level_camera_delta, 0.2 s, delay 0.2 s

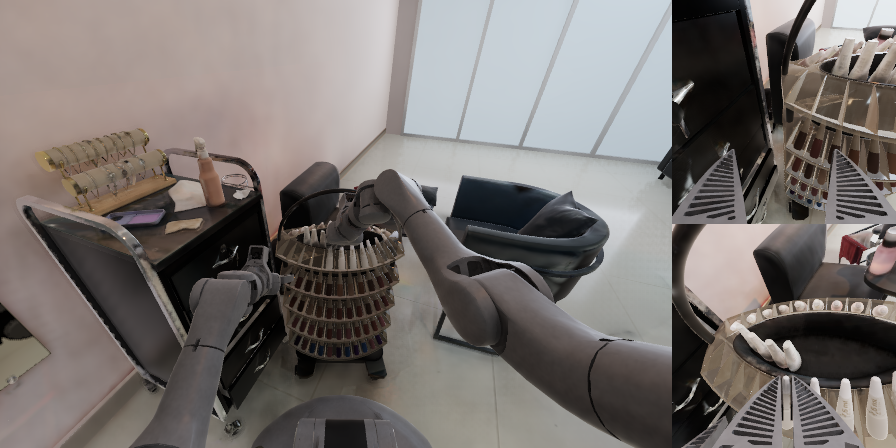R -11 550 702, -29 79 54, 96 22 18, 11. L -200 624 634, -1 64 77, 100 1 0, 119. Base. Camera 1314, 0 55 83, 100 -1 0

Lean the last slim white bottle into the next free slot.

R499502503501500500495 B500500500
